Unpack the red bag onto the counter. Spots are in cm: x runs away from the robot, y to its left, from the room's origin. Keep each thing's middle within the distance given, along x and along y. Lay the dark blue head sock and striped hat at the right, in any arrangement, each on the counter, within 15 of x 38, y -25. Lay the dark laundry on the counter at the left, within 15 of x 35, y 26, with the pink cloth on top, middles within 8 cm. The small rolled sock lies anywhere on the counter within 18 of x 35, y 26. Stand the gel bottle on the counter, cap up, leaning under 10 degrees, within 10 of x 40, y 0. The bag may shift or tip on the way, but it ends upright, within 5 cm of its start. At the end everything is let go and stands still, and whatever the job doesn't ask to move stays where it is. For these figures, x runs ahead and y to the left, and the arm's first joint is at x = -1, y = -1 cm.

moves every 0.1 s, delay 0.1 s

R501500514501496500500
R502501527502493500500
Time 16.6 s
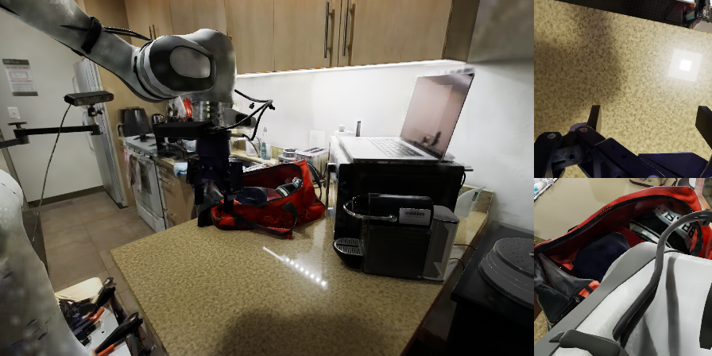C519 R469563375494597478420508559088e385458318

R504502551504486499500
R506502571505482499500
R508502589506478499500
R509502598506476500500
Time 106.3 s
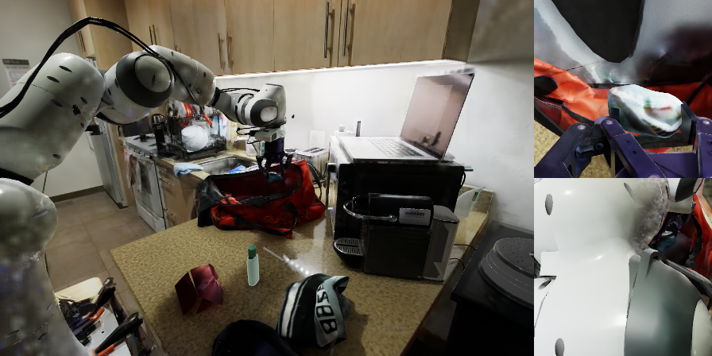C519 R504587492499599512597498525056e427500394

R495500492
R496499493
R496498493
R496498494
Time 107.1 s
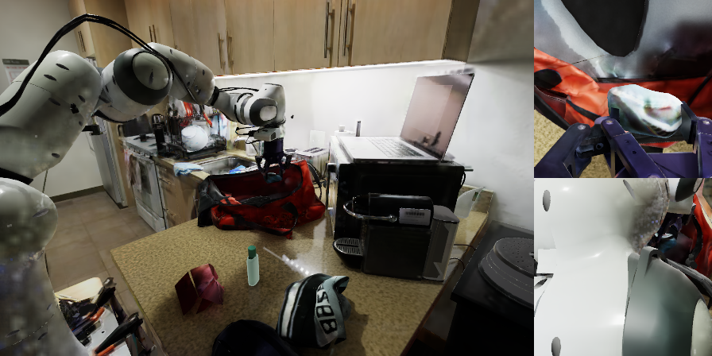C519 R503587490498600510597499525056e427499394

hold
R500502501
R501502502
R501501502
R501501502
R501501502
R501501502
R501501502
R501501502
R501501502
R502501502
R502501501
R502500501
R502500501
R494501490
R486502478
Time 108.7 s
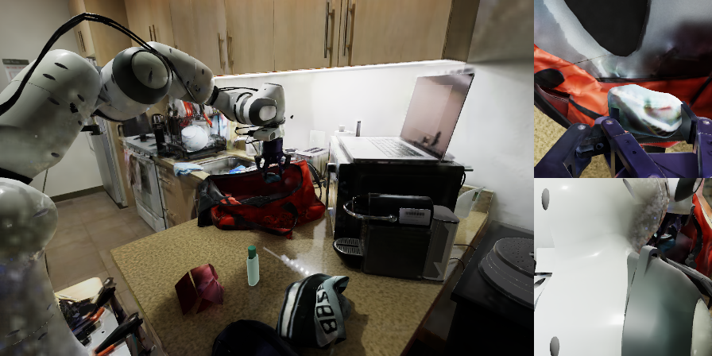C519 R503587489498600509597500525056e426498394

R471503457
R456502439
R442502422
R434502410
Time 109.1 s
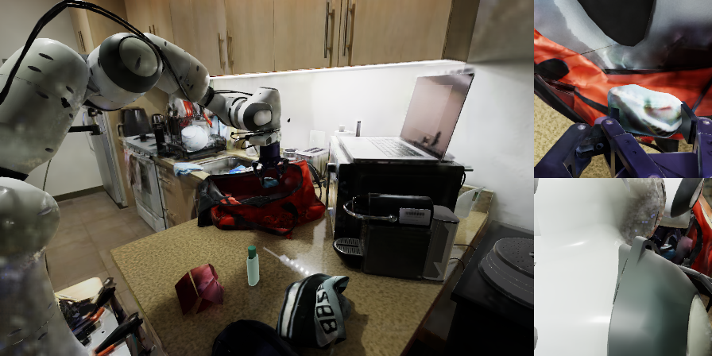C519 R499590482500600509597498524056e422490390

R431513405499496502490
R432523404498494501490
R437536409496491501490
R442545415495490500490
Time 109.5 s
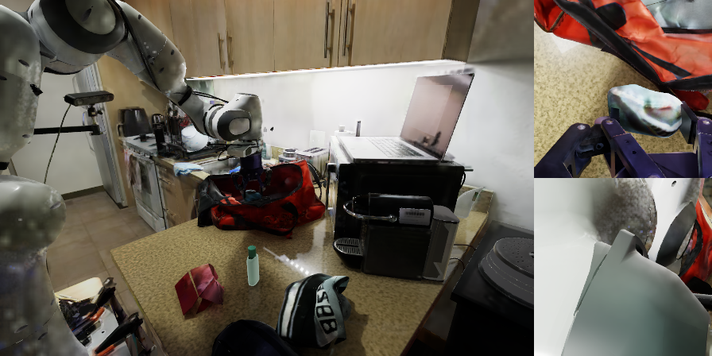C519 R482595459499600507596499527056e412474378

R451550425495490499490
R459551434495490499490
R472552452497493499490
R482552468499496500490
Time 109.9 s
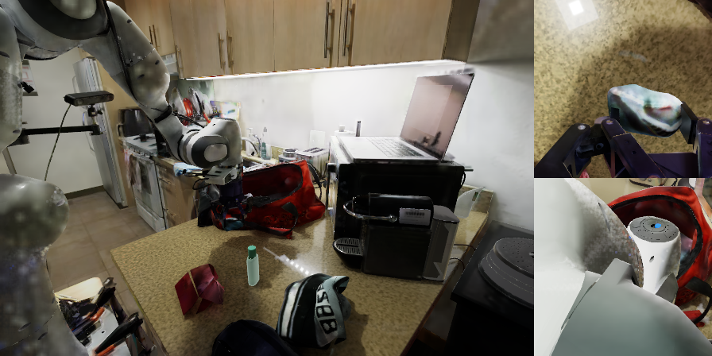C519 R468611439500600500593500537056e409470373

R492546484
R501543492
R507535496
R508529498
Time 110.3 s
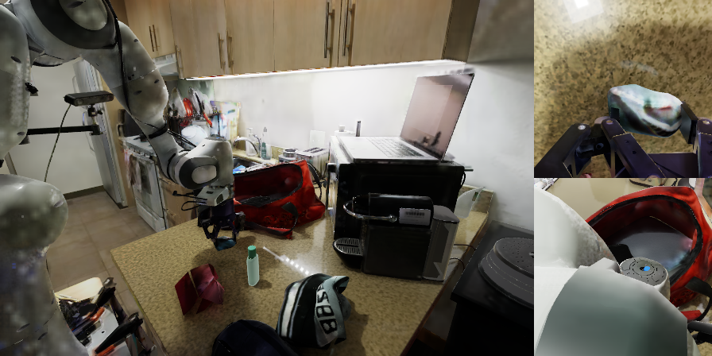C519 R462624433500600499592501540056e409473376

R509518501501501500532
R508511503501501500532
R508505504501501500532
R508503503502501500526
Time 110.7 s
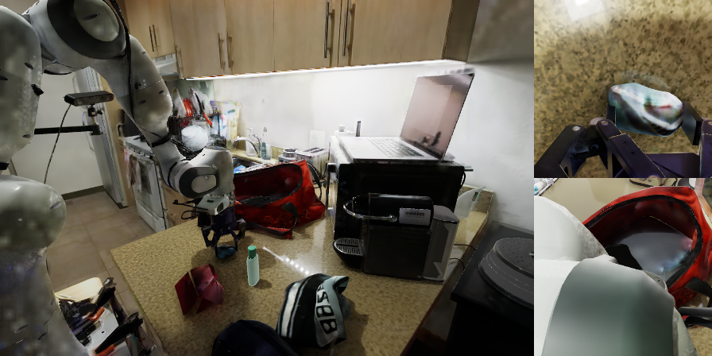C519 R462629432500600498592501540069e411476380

R508503502502501500512
R507504501
R507504501
R505504501
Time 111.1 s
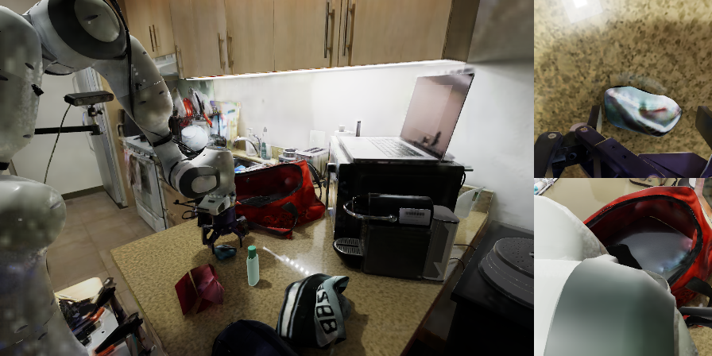C519 R463629432500600500592500540088e411476380

R503503501
R501502501
hold
hold
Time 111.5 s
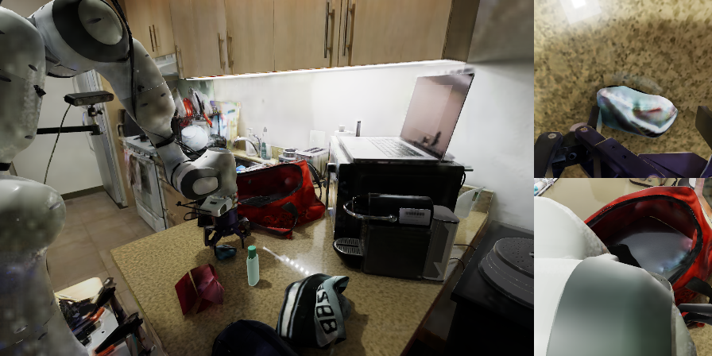C519 R465630432500600500592500539088e411477381

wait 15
R499485499
R499472499
R499448500
R498428499
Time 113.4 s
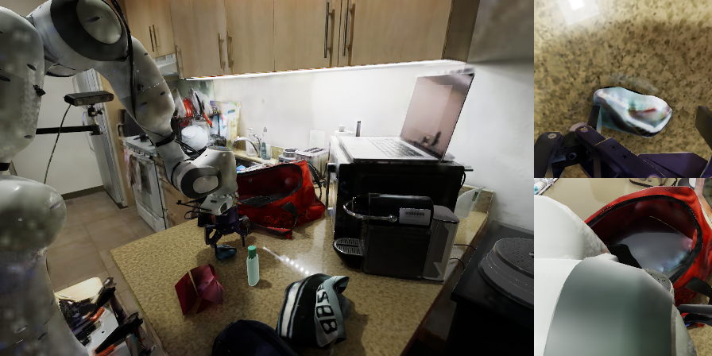C519 R466628434501600501592499540088e411475380

R503418511501501502500
R509416522504502504500
R522431540507501505500
R536448553508501505500
